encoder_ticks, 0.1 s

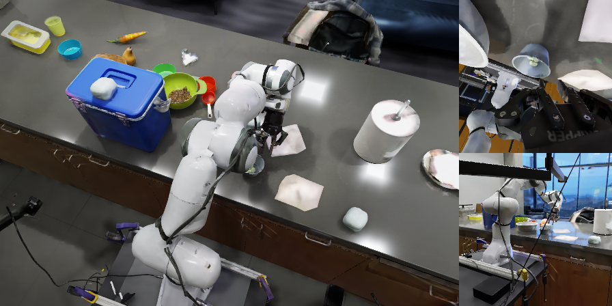R joints -4 43 -9 -73 -6 71 145, 513 -137 99, -73 -3 -69, 27 -93 -25, 33. Camera -138 -203 1141, 49 16 -86, 32 -95 0
2008,2534,1944,1213,1983,2860,3698,33

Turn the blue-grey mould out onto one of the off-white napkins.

2007,2530,1944,1196,1984,2872,3699,33
